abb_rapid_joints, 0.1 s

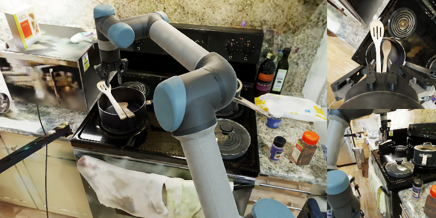R joints -136 -55 51 -86 -90 5, 437 609 201, 1 0 -100, 63 -78 0, 42. Camera -450 209 806, 77 16 -62, 21 -98 0
MoveAbsJ [-135.9,-55.1,50.9,-86.3,-90.2,5.2], vmax, fine, tool0;
g_MoveTo 42.1;

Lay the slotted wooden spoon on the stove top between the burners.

MoveAbsJ [-134.5,-53.5,48.2,-85.2,-90.2,4.5], vmax, fine, tool0;
g_MoveTo 42.2;
